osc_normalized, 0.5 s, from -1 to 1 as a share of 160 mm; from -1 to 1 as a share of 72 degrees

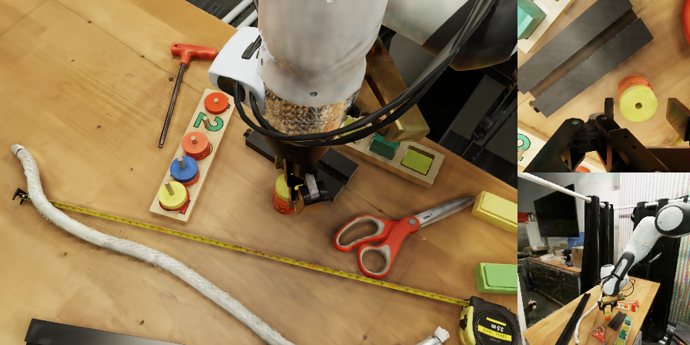R 573 32 61, 0 0 -100, 46 89 0, 49. Camera 766 185 555, -31 -34 -89, -74 68 0

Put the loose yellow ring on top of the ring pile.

[-0.160, -0.018, 0.514, -0.005, 0.022, 0.001, -0.21]
